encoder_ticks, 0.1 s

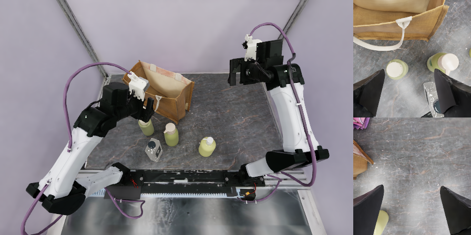R joints 8 87 110 -63 0 0, 372 -246 353, 75 13 -64, 16 -99 0, 86. L joints -30 61 78 -52 -1 3, 249 168 313, 71 -41 -58, -52 -86 -3, 77. Camera -114 19 864, 49 2 -87, 0 -100 -2
2144,3041,3298,1336,2047,2048,86,1708,2739,2935,1451,2040,2078,77

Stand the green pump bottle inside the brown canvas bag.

2145,3044,3302,1339,2046,2049,86,1647,2735,2893,1461,2058,2077,76
